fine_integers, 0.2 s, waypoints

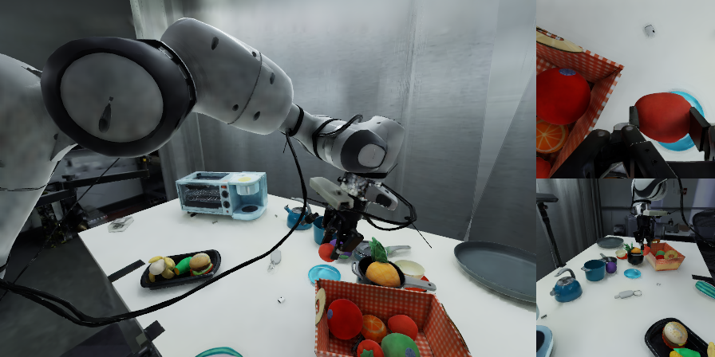R 614 -174 156, -22 28 -93, 57 81 11, 48. Camera 144 -400 515, 71 65 -29, 66 -75 -7
61396,-17395,15618,-8246,-26991,-2972,4765

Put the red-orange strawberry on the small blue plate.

65009,-14726,13480,-10429,-26271,-3071,721
